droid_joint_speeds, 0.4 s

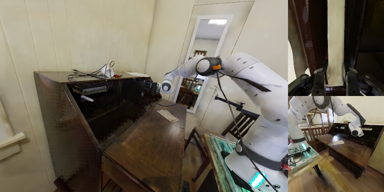R joints -40 55 0 -75 124 123 -51, 774 -459 183, 100 7 1, 1 -1 -100, 30. Camera 391 488 385, 32 -89 -32, -91 -38 17

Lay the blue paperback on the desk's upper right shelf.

[0.02, 0.07, 0.00, 0.10, 0.00, 0.04, 0.01, 1.00]
